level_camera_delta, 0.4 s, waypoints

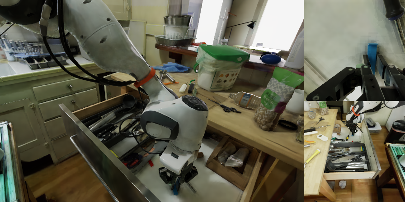R 113 515 329, -2 100 -1, 99 2 11, 19. Camera 335, 3 47 88, 100 -6 0

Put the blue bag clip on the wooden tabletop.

R502487499501499498481
